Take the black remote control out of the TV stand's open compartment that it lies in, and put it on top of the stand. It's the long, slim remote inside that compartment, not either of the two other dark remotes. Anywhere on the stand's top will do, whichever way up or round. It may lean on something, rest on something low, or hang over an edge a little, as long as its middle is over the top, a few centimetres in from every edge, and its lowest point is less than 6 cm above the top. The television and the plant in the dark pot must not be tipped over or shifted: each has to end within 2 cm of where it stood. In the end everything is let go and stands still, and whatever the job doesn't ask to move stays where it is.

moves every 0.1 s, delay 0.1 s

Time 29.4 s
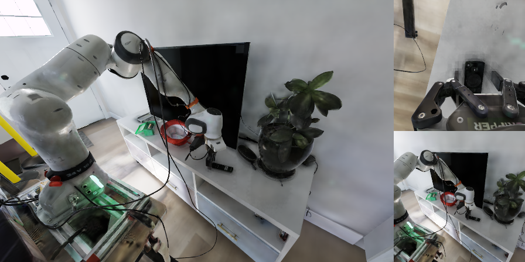C534 R509661394495600502538500592066e432513399

R501477499
R500462498
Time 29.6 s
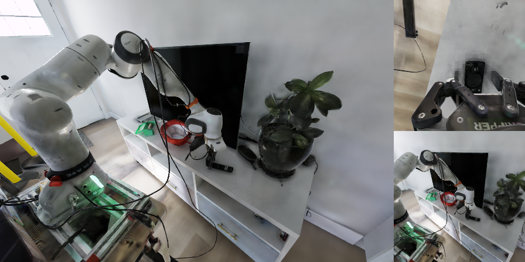C534 R510660393496600501538501592066e431512399

R496450499
R492447499502500503500
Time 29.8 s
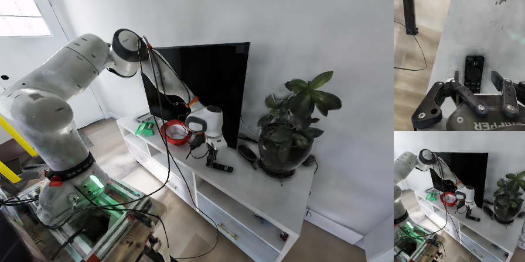C534 R512655393498600501538500593066e429510399

R488448498502501504500
R487455498502501505500
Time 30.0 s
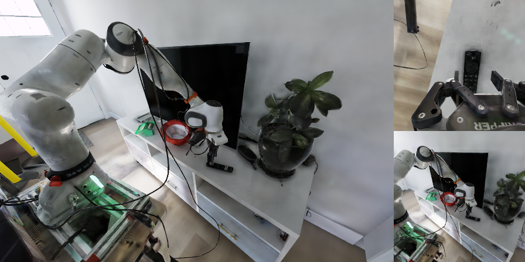C534 R512648393498600501537500593066e427505399

R486463497501501504500
R487475499501502504500
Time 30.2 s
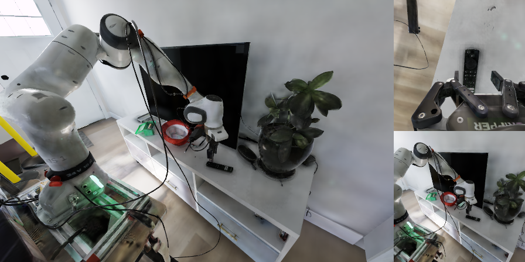C534 R512643392498600502537499593066e426501398

R488485500501502504500
R490492501500502504500
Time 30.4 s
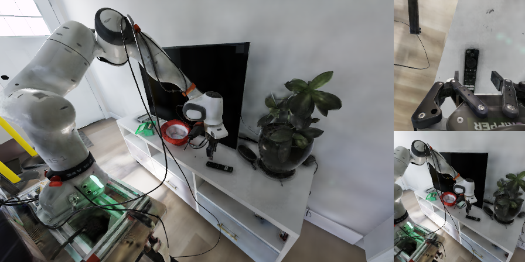C534 R511640392497600503537499593066e425498397

R492494501500501504500
R494495501500501503500
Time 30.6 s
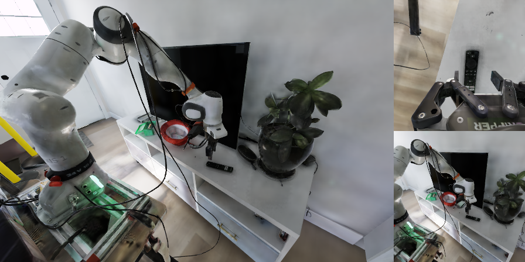C534 R510640391497600502537499593066e424498397

R495494502500501503500
R496494502
